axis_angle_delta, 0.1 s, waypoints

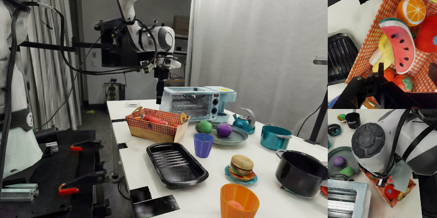R 482 239 163, -16 -19 -97, 32 92 -24, 69. Camera 216 -486 349, 36 89 -27, 93 -36 5

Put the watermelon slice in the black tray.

position: 1.0 0.0 -1.6; rotation: -0.73 0.68 0.05 1.2; gripper: 6.8
